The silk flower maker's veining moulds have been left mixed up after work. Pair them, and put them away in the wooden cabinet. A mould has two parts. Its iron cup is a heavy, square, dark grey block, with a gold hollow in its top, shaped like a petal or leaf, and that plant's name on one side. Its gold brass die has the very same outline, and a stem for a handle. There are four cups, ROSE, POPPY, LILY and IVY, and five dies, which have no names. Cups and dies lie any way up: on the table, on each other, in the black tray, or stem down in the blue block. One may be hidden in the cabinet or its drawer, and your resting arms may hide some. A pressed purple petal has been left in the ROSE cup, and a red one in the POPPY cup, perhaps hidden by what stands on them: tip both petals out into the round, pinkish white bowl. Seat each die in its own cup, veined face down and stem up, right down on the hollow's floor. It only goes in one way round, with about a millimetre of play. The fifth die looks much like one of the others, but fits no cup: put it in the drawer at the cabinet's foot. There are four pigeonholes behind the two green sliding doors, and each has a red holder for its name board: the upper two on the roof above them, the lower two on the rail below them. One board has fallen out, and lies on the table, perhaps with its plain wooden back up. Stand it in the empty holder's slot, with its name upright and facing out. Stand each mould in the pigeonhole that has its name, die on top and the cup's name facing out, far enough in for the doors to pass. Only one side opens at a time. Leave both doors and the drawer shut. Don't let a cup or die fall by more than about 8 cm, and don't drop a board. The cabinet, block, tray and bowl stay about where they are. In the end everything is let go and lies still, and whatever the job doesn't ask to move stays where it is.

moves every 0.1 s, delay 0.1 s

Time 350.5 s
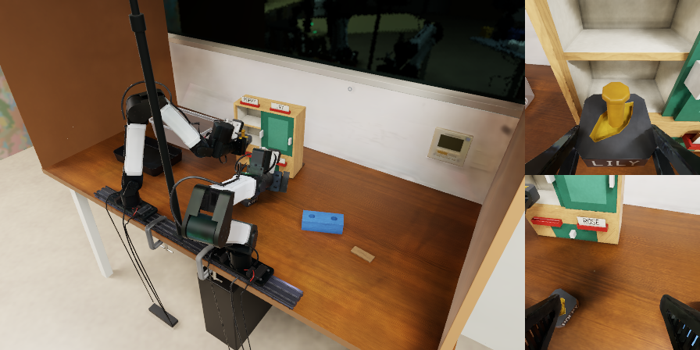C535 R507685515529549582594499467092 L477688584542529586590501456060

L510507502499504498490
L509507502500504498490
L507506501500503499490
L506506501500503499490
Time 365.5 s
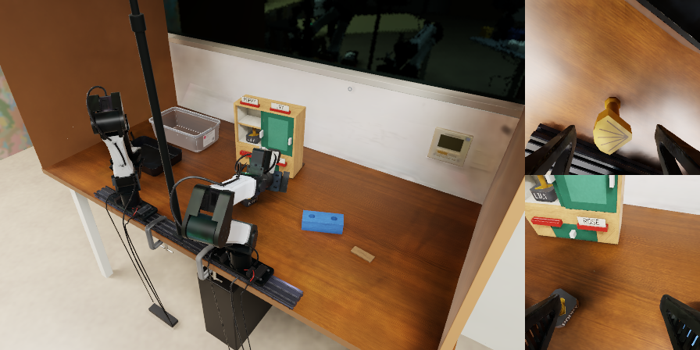C535 R507685515529549582594499467092 L365715557500600499600499496070

L499499501
hold
hold
R499498501502498499500 L500499501501500501460
R498496503503496497500 L500499501500500501460
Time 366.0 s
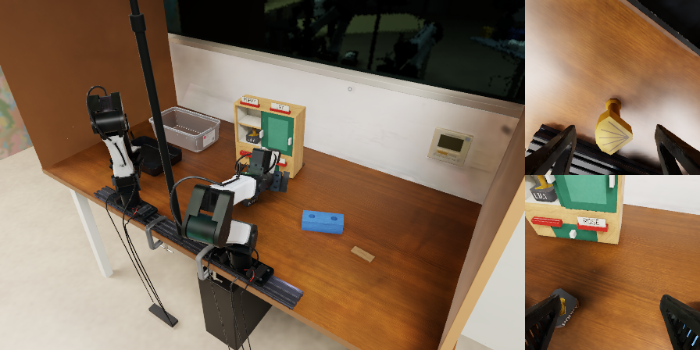C535 R507685515529549582594499467092 L365715557500600499600500496059

R495494505506492494495 L500500500500500500460
R491494505507489491495 L500500500501500500470
R487496504507485489492 L500500500500500500471
R486495503507484487494 L500500500500500500471
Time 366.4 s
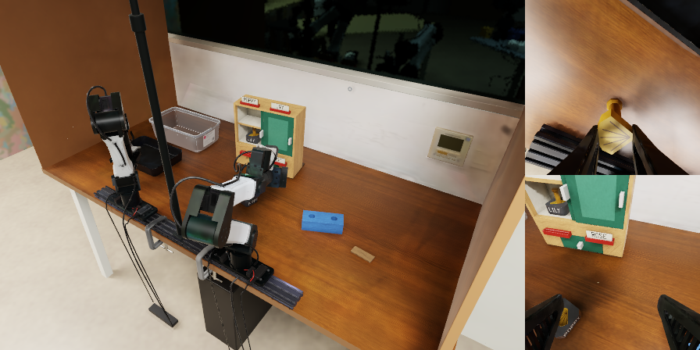C535 R505681518526540588596495474086 L365714557500600499600500496030

R486494504508482486493 L500500500500500500471
R485494504508482486495
R484495504508481486493 L499490503
R483496504507481486495 L498479506
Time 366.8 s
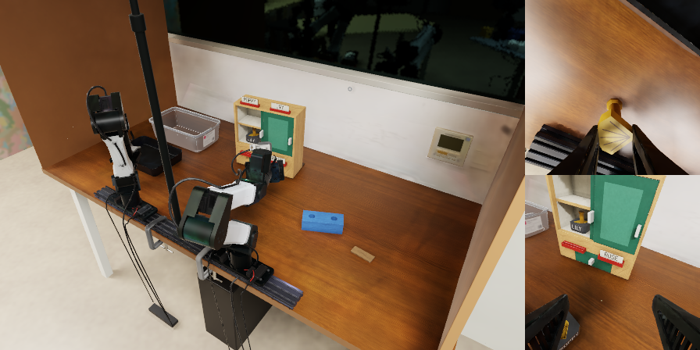C535 R502675520515524596598483488077 L365714557500600499600500496030

R483497503507481486493 L499473504503497497490
R482499503507481486495 L501473500506494494490
R482499503507480486493 L512475499507490488490
R481499503507480486495 L521476503509488484490
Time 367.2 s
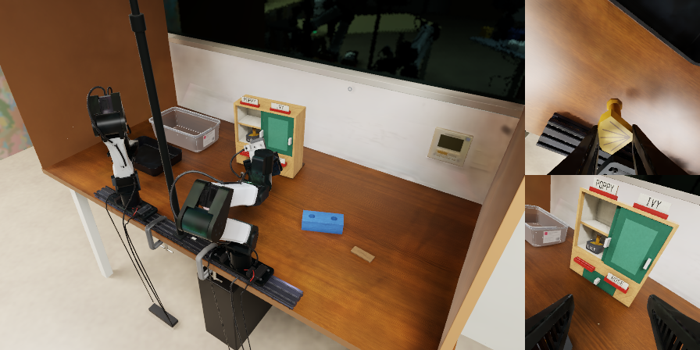C535 R498668523501510600595468502067 L364707558502600501600498499030

R481499503507480486492 L533477508508486480490
R481500503507481486494 L540477509507485477490
R482499503508481487500 L545476510504484475490
R483497503508482487500 L549475509502485475490
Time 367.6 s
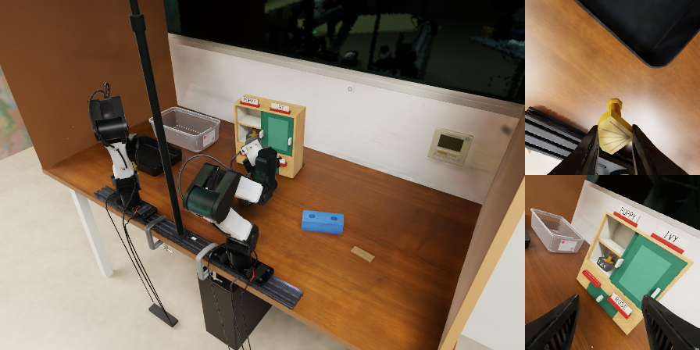C535 R493665526482500598587453516059 L372701558517598508598482510030

R488500501505487491500 L539480508501488480490
R489495502506487490500 L540479506499488480490
R490490504508487489500 L543478504497489479490
R493490505507489490500 L540479503497490481490
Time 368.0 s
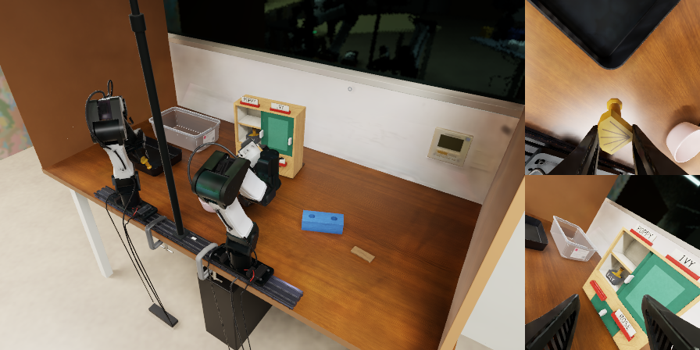C535 R488664528465495594577442526059 L384695560535593510591464521030

R492491505508488490500 L541478501496490481490
R490490506509487489500 L544476499493490480490
R491493505508489490500 L541477499493491481490
R491493505508488490500 L542476498491491480490
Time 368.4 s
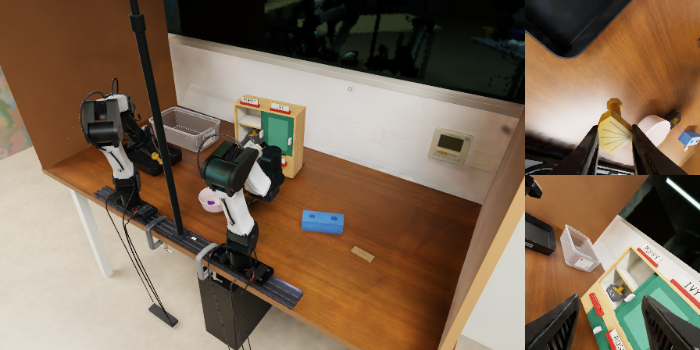C535 R486662529455492589569434529059 L394691561546588509584453528030

R490493506508488490500 L545475496489492480490
R491495506507489491500 L542476496489493481490
R491496505507489491500 L543476494487493481490
R491497505507490492500 L545475493485493481490
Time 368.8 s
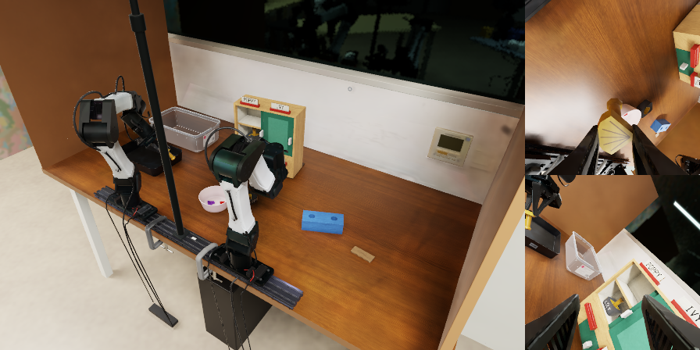C535 R484660531444489583559425530059 L406686559558582504575445536030

R492497505506491493500 L541476494486494483490
R493499503504493495500 L542475493484494483490
R494498503503494495500 L543475491481495483490
R495498503503495496500 L539477491482496484490
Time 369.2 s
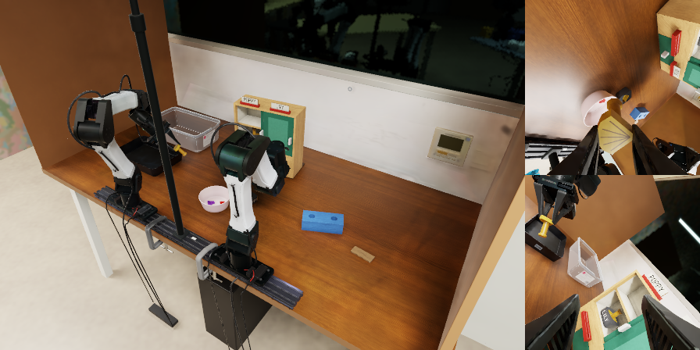C535 R481660533436489576551420531059 L419680557569573496566440546029

R497498502502497497500 L539476490480497485490
R499500502 L541474488479498485490
L537475488481499487490
R500499502 L537475486478499488490
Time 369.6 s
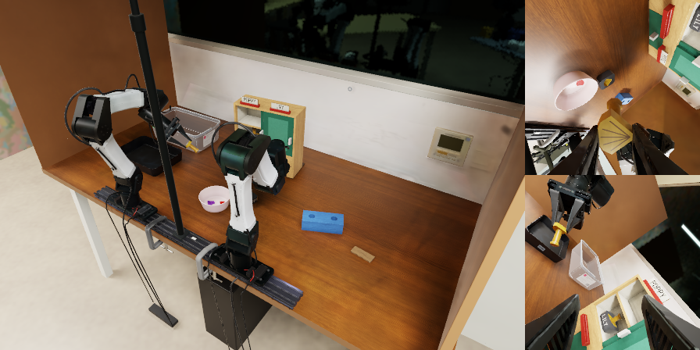C535 R481660533435489575549418531059 L429676555575565488560441554029

L539474485476500488490
L534476487479500489490
L533475485476501490490
L536473484475503491490
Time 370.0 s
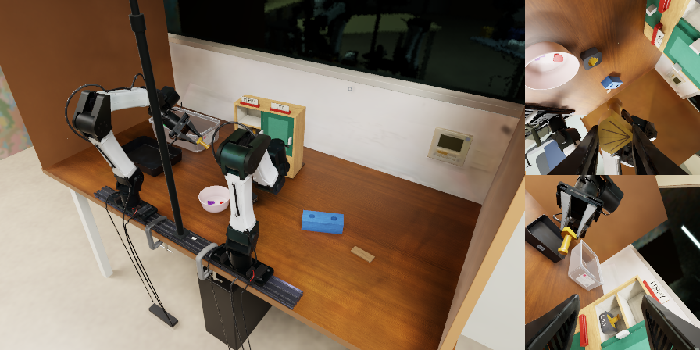C535 R481659533434489575548418531058 L440671553580556478556445563029

L530477486478503492490
L531476485476504493490
L532475484475505493490
L527478486478505494490
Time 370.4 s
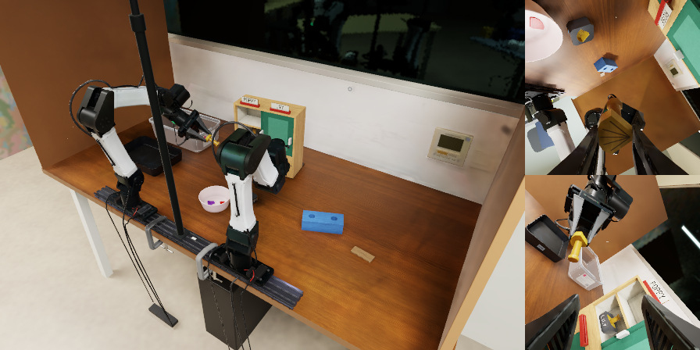C535 R481659533434489574548418531058 L450666550582547467555454570029

L523479486478506495490
L523480488480506496490
L523479489481507495490
L515483490484505496490
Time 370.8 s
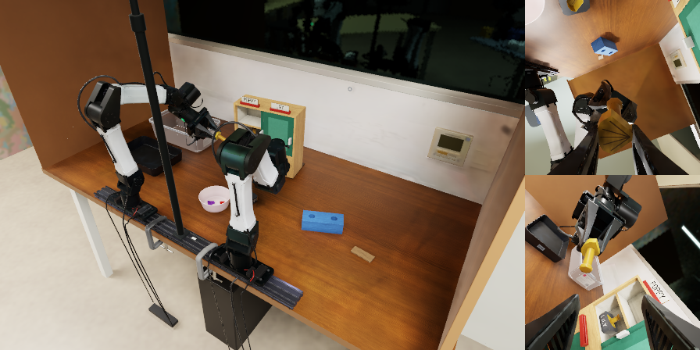C535 R481659533434489574548418531058 L458662548581539457557464574029

L513485491486505496490
L512486492487505497490
L512486493488505497490
L511487494489505497490
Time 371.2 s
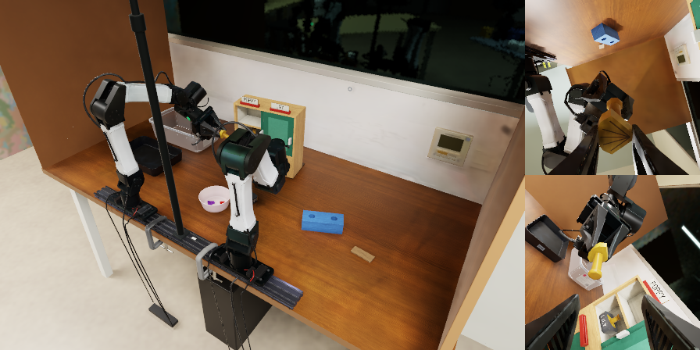C535 R481659533434489574548418531058 L463660547580534451559472576029

L510488494490505497490
L510488495491505497490
L510489495491505497490
L508489495492505496490
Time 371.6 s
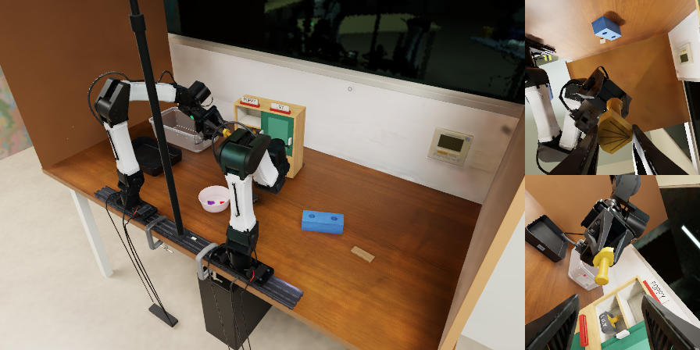C535 R481659533434489574548418531058 L465659547579532448560475576029

L505490495492504497490
L503490495494504497490
L502490494494503496490
L502492494495503497490
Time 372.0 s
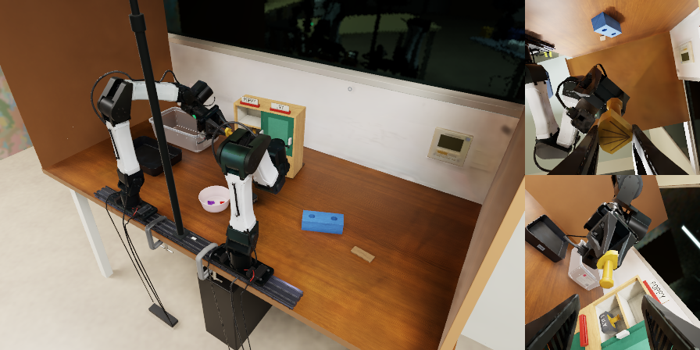C535 R481659533434489574548418531058 L467658548579530447560477576029

L501493493494503497490
L500494492494504498490
L500495493495503498490
L500497496497502499490
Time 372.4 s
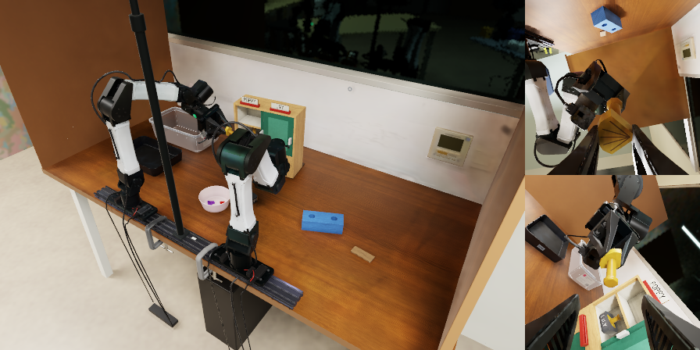C535 R481659533434489574548418531058 L467657547579528445561477576029

L500498498
hold
hold
hold
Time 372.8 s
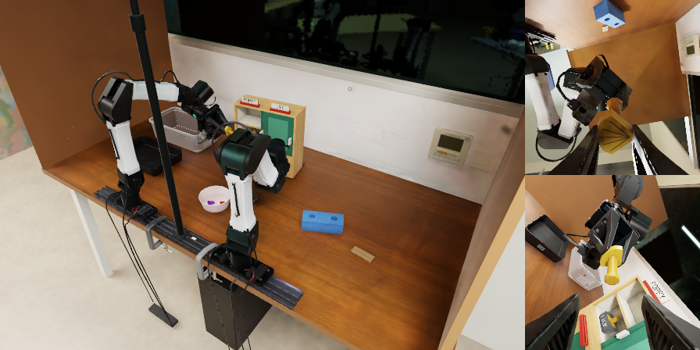C535 R481659533434489574548418531058 L467656546578526443562478576029

hold
R494499506501500501500
R490498512
R492497512
R495495513501503501500
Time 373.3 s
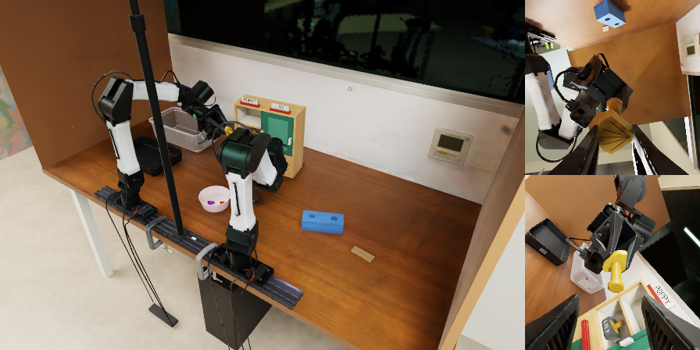C535 R478660535432489573548418532058 L467657546578526443562479576029

R496496512502503501500
R496496512502503500500
R498498510501503500500
R499496508502503500500
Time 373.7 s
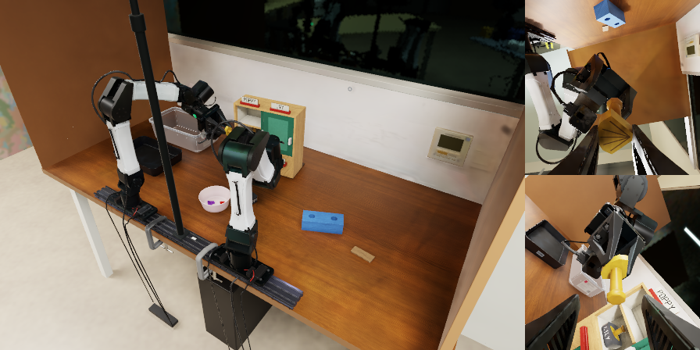C535 R475659539432489573549419533058 L467656546578526443562479576029

R498496508502503500500
R498497509501503500500
R498497509501503500500
R499497508502503499500
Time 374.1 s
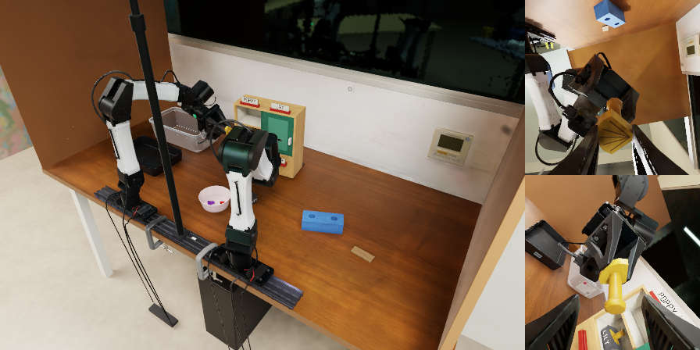C535 R473658541433488573549419532058 L467656546578526443562479576029

R500498506502503499500
R502499504501503500500
R503499503
R503499502
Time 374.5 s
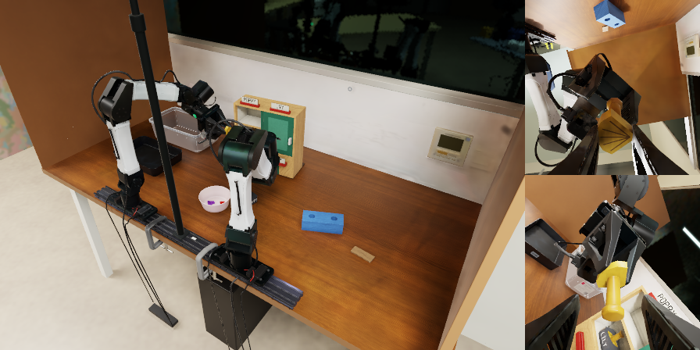C535 R473658542433488573549419531058 L467656546578526443562479576029

R502499502
R502499502
R502500501
hold
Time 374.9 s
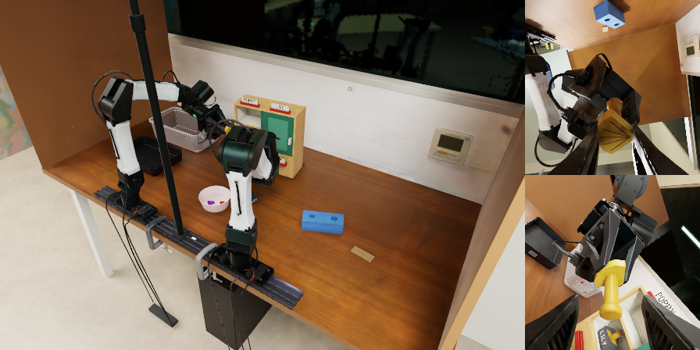C535 R473658542434488574549419531058 L467657546578526443562479576029

hold
hold
hold
R500500500501500499460
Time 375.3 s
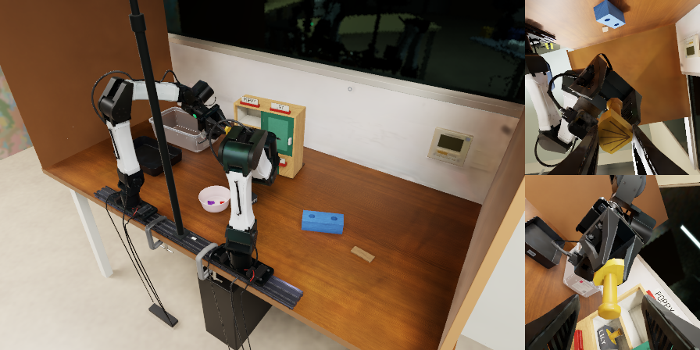C535 R473658542435488575550419530058 L467657546578526443562479576029

R500500500500500500460
R500500500500500500464
R500500500500500500481
R500500500500500500483
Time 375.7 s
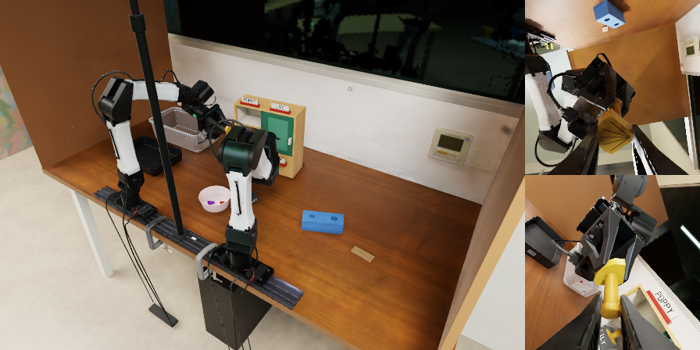C535 R473658542435488575550419530018 L467656546578526443562478576029

R500500500500500500483
R500500500500500500483
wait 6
L500500500499500500528
L500500500499500500528
L500500500500500500522
hold
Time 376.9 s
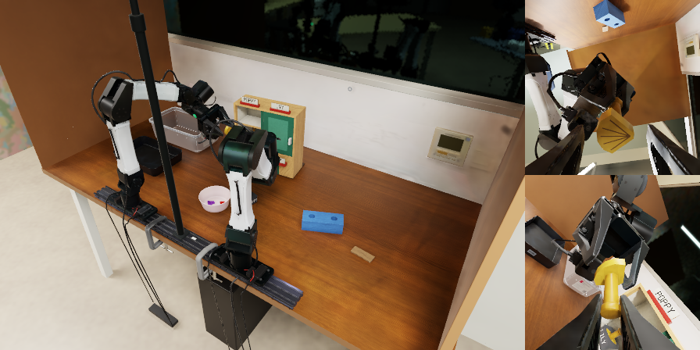C535 R473658542435488575550419530018 L467656546578526443562479576056

L496499504
L492499507
R505500497499501500490 L488496512
R511501495498502500490 L485495517503499497500
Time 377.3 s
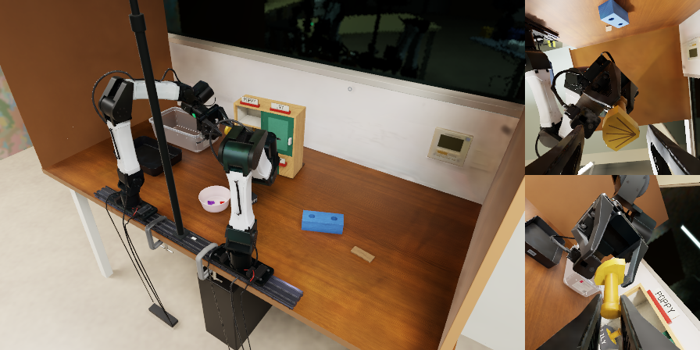C535 R473658542435488575550419531018 L465656546577527442563484576056

R511502498494504501490 L483493520505499495500
R510501502491506502490 L483493520507500494500
R507498502492507500490 L485495518516502493500
R508493502493509498490 L488497516525503493500
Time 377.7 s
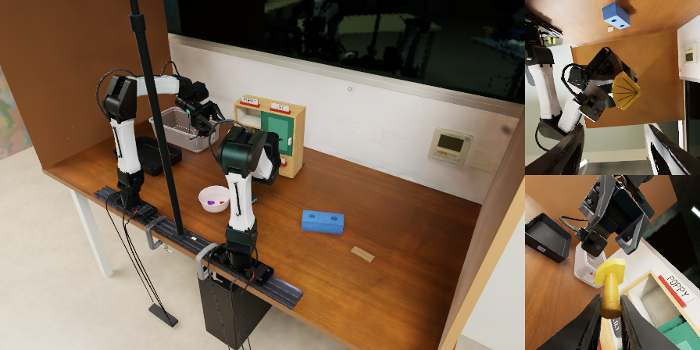C535 R476664543438498579555428541018 L459654550577527442563485576056

R508492502494509496490 L488500515530504495500
R507489502495509494490 L486503515531504498500
R506491502495508492490 L484506515532504500500
R504492501494507491490 L483507514532505501500
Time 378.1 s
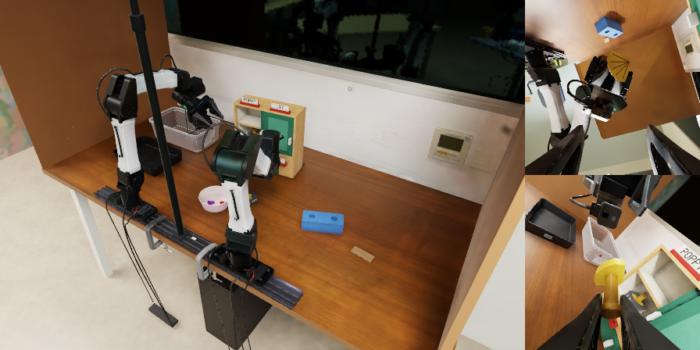C535 R478668543445512583559435548018 L457653553576536446565465568056

R503494500494507490490 L481507513532505502500
R502494500494506489490 L480505513533506502500
R501497499492505488490 L479504513533506502500
R502498499491504487490 L478504514533506503500
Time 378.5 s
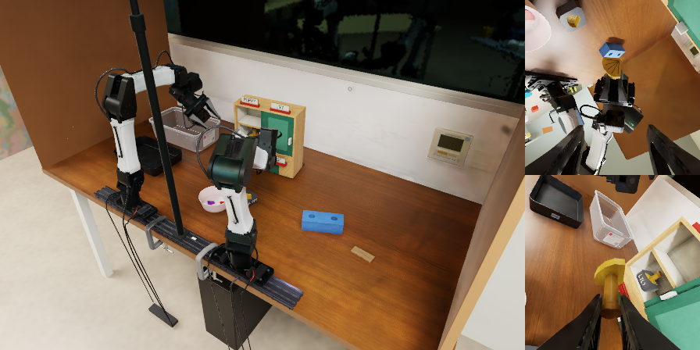C535 R478674542453532582559442556018 L453655556573550453569449552056

R502499499491503485490 L477505514533507504500
R502499500490502485490 L477506514533507504500
R501500499490501484490 L476506514533507505500
R502503500490500484490 L475507514532507506500
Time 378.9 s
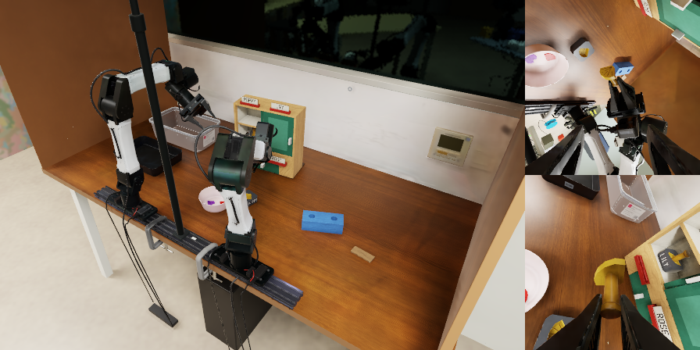C535 R478680540461555574555449566018 L449657559569563464573439531056

R502508500488499484490 L475510515531507507500
R502512500486498484490 L475514516530507508500
R502512499486497484490 L474517515529508509500
R502511500487496484490 L473517515529508510500
